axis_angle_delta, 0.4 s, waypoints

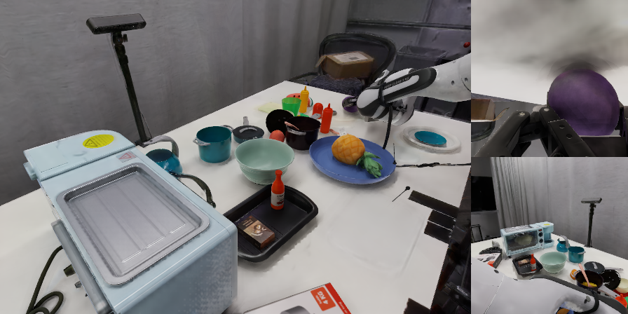R 708 -602 29, 69 -43 -58, 53 85 0, 54. Camera 312 577 498, 57 -62 -54, -74 -67 -1

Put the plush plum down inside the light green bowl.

position: -2.6 4.4 5.0; rotation: 0.32 0.88 0.35 8.1; gripper: 1.5
